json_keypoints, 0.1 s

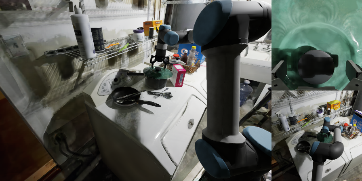R 673 -204 145, 2 1 -100, -67 -75 -3, 85. Camera 84 481 537, 65 -50 -57, -61 -79 1
{"arm": {"points": [670.3, -205.2, 265.3, 708.1, -164.4, 146.7, 638.2, -242.7, 144.0]}}

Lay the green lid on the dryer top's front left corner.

{"arm": {"points": [670.1, -204.8, 267.0, 706.5, -165.5, 148.4, 639.3, -240.8, 145.8]}}
